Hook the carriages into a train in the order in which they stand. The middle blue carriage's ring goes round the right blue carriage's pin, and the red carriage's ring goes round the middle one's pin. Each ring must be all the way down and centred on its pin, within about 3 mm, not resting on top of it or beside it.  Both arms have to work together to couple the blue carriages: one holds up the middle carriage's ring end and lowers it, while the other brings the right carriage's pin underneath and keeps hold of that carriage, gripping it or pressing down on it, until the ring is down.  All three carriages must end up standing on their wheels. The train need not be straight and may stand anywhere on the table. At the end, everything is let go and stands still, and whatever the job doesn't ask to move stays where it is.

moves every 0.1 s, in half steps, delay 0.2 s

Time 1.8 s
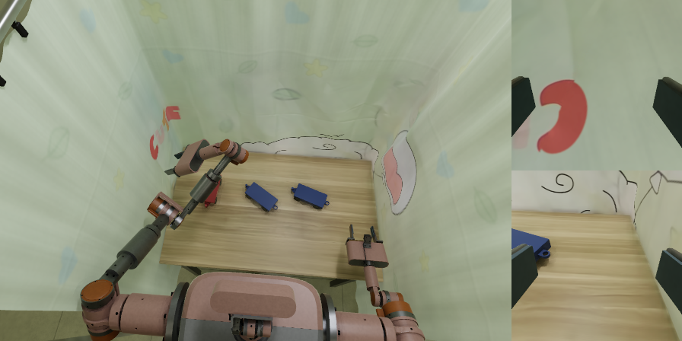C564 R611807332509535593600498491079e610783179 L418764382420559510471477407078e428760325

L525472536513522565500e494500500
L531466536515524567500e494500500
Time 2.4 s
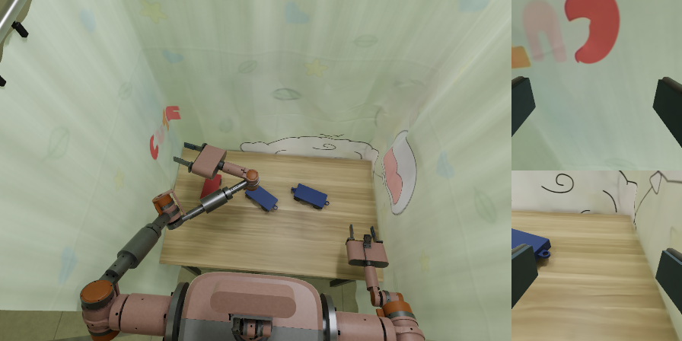C564 R611806332509535593600498491079e610783179 L427754393407493536468470410078e426760325

L564456525524526572500e492494507
L572458521524526572500e488494507
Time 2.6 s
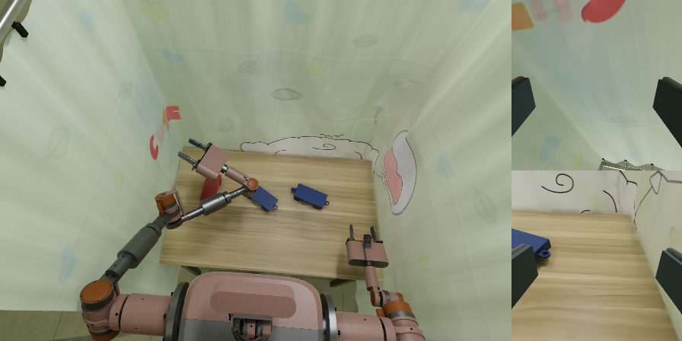C564 R611806332509535593600498491079e610783179 L434749396419461543468468411078e426759326

L577460514526524574500e490492507
L583466510528524574500e493492509
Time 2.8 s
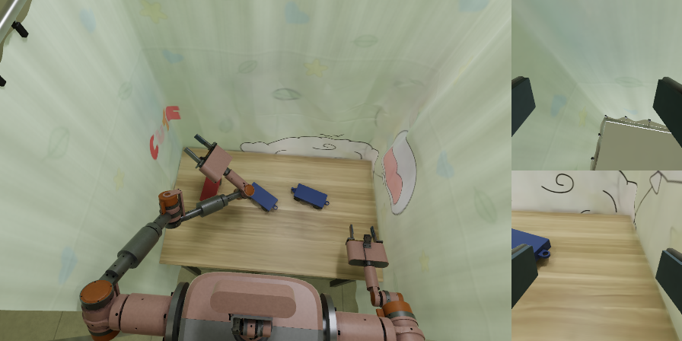C564 R611806332509535593600498491079e610783179 L440746398431443546467468411078e425759326

L589470505528524574500e491490509
L592476499530522574500e491488511
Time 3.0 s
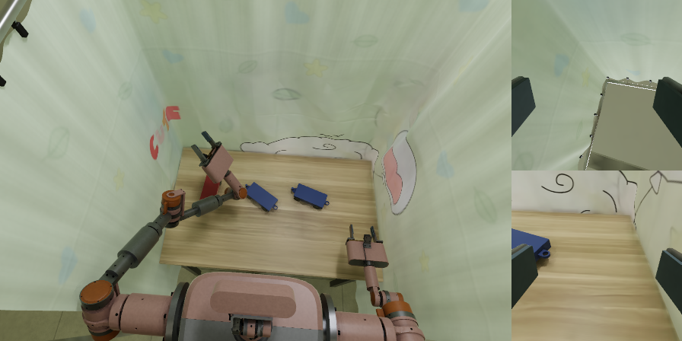C564 R611806332509535593600498491079e610783179 L448742399453424544468468411078e424758327

L594484493530522574500e493488511
L593490489532520572500e491486513
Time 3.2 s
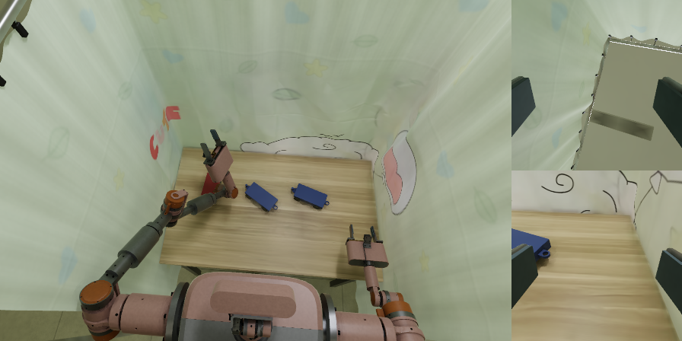C564 R611806332509535593600498491079e610783179 L458739399479410539468469410078e424757328

L593496485533520570500e495486510
L591502481533518570500e495486512
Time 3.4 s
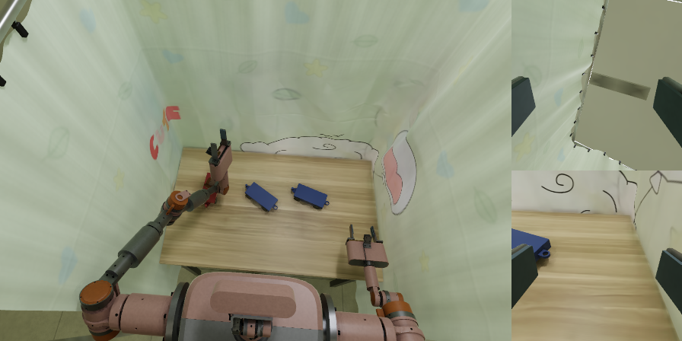C564 R611806332509535593600498491079e610783179 L468738398506405529468471410078e423756329

L589510477535516568500e491482515
L583514478537514563500e499486510
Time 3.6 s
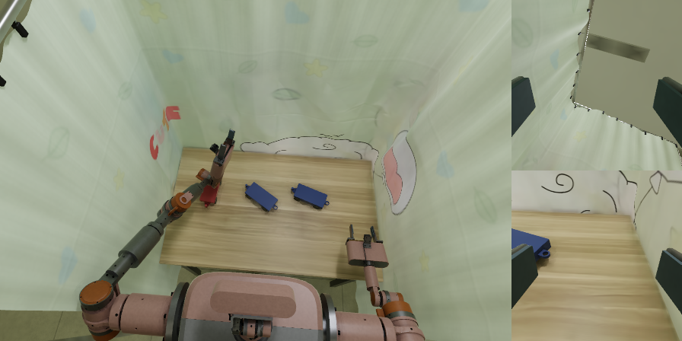C564 R611806332509535593600498491079e610783179 L478738396531406517469474409078e423755329

L576518474539512561500e499484510
L576524470539514559500e499480512
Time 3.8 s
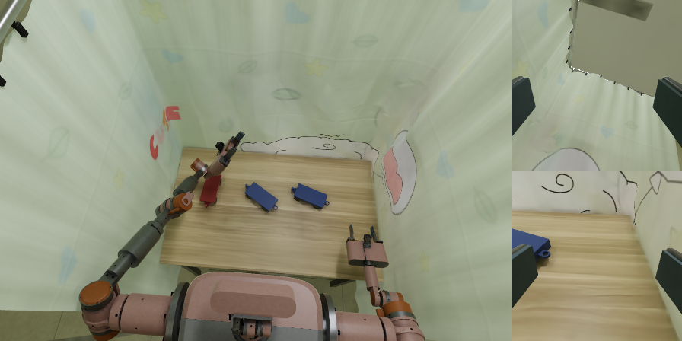C564 R611806332509535593600498491079e610783179 L486739393553415503469478407078e422753331

L564524477538512555500e501486510
L560524477540510551500e495490508
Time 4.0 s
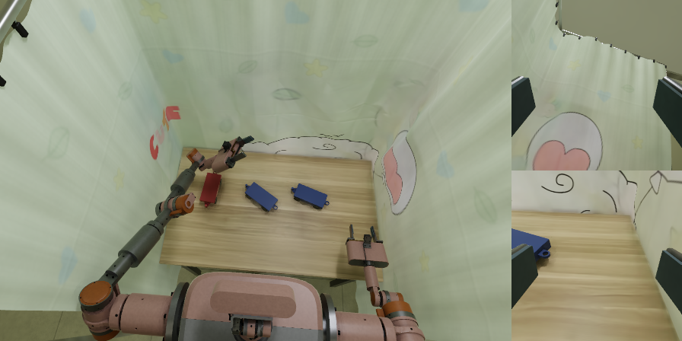C564 R611806332509535593600498491079e610783179 L495742389570429488468484407078e423752332

L558528475540510547500e491490511
L554532472540510545500e491486513
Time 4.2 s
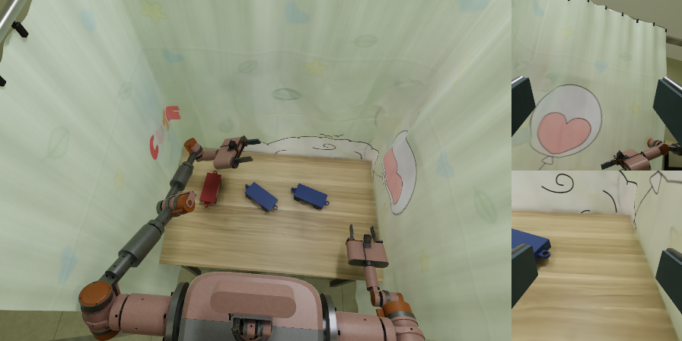C564 R611806332509535593600498491079e610783179 L502744387581446477467490406078e424750333

L548532472537510543500e499486508
L544528477539510537500e501482510
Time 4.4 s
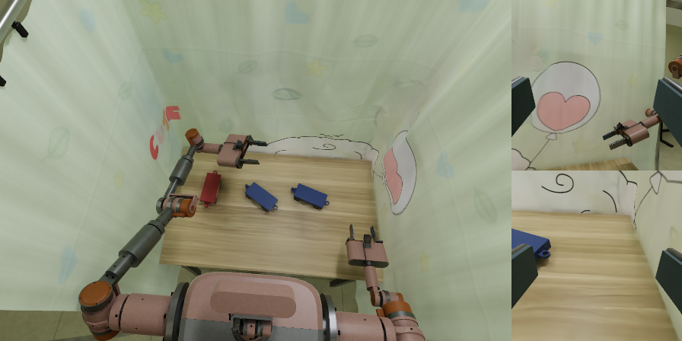C564 R611806332509535593600498491079e610783179 L508747384587464467464498407078e424749333

L540526477539510535500e503474512
L536522477535510531500e503486508
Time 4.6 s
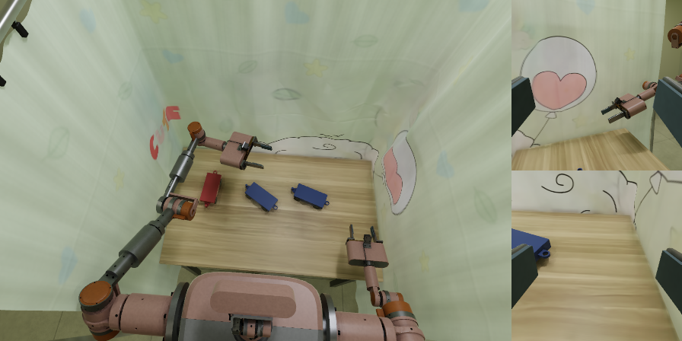C564 R611806332509535593600498491079e610783179 L513750381590482460460505408078e423748334

L534522477534508527500e504490506
L531522480532508524500e504490504
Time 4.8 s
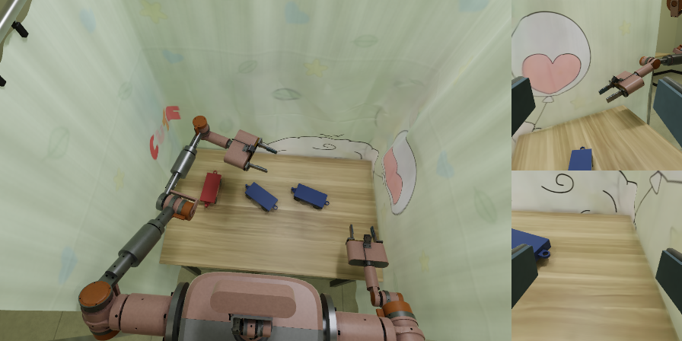C564 R611806332509535593600498491079e610783179 L517753379589499455456511411078e424746335

L527518480530508520500e504488506
L523516482525508518500e504488506
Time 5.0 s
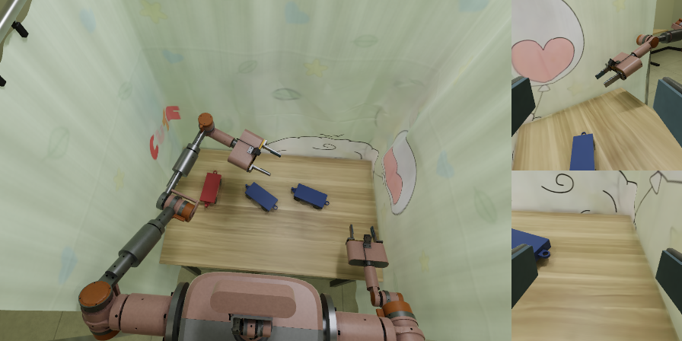C564 R611806332509535593600498491079e610783179 L520756376587513453452517414078e424745335

L521512484523508514500e504488504
L517512487519506513500e502492504
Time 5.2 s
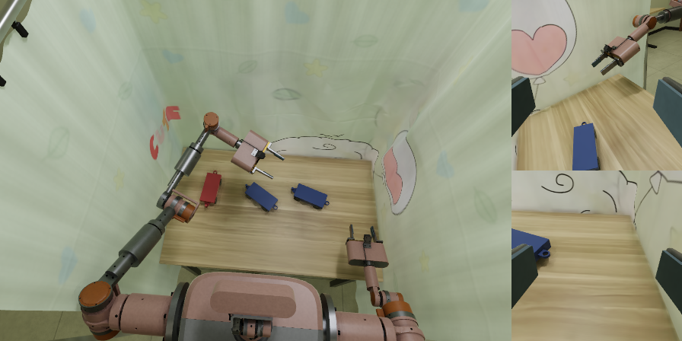C564 R611806332509535593600498491079e610783179 L523758374585523452448522418078e425744336

L515508489517504511500e500496502
L511506491515504507500e500498502
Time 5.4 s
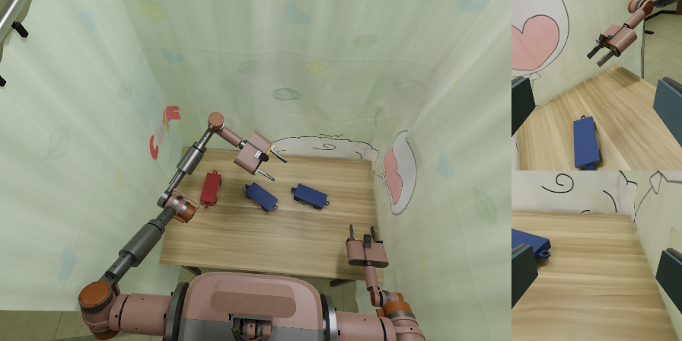C564 R611806332509535593600498491079e610783179 L525759372582531452444525421078e425743336

L506504496510502505500e500498502
L502502500e498498502
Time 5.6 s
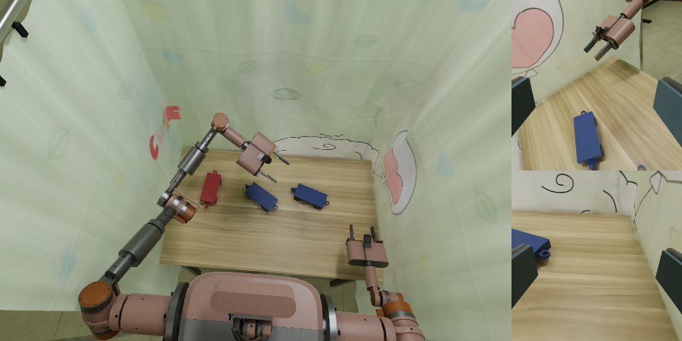C564 R611806332509535593600498491079e610783179 L526760371580537452442527423078e426743336

Le500498502
hold
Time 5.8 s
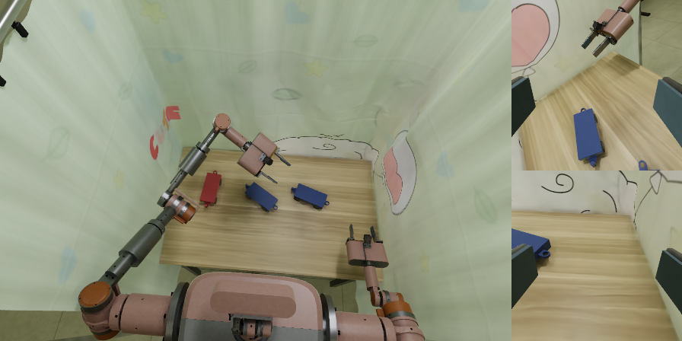C564 R611806332509535593600498491079e610783179 L527761370579540453441529425078e426742336

hold
hold
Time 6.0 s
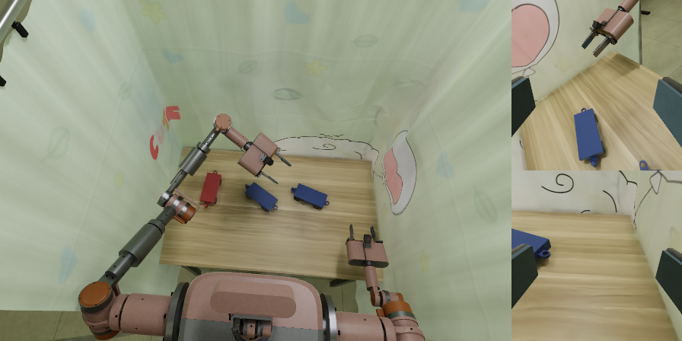C564 R611806332509535593600498491079e609783180 L527761370579540453440529425078e426743336

hold
R495506512490506505500 L500524498502498506500
R492510527481512510500 L498548496505498512500
R483510545471520518500 L497578492510496519500
R478514556464526523500 L495598490512494525500e470528496
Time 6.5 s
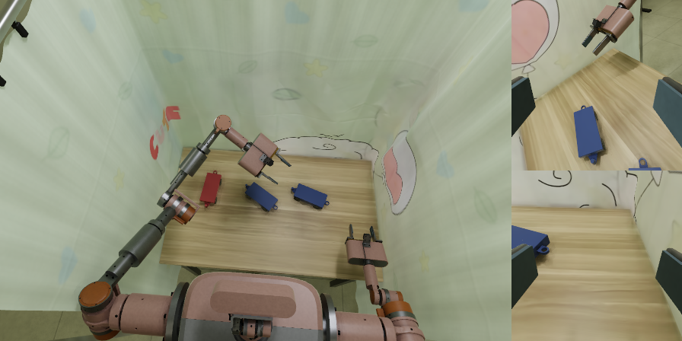C564 R611808333510540591599499489079e606786183 L527763370578542454441528425078e425744336

R469512565462532527500 L495612486512494529500e468524498
R465512569464534529500 L491620487512494531500
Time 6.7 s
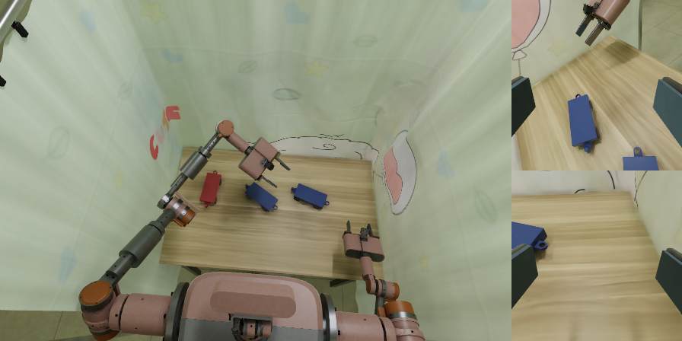C564 R609811337514552584598503481079e595794195 L527772369576550457440526424078e424747335

R461512567466536531500e427520702 L493620486514494531500
R461514565466538531500e462500689 L493618486514494531500
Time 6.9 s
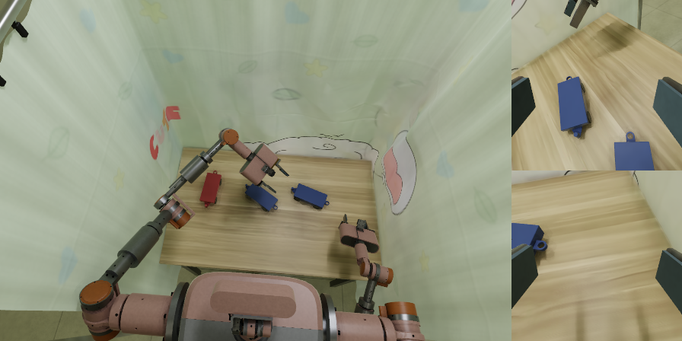C564 R606812343518565574595509469079e583800215 L527783368571559462439523424078e421749335

R459516563468538529500 L495618486514496531500e504510496
R455516562470540528500 L495618486514496531500e514506495
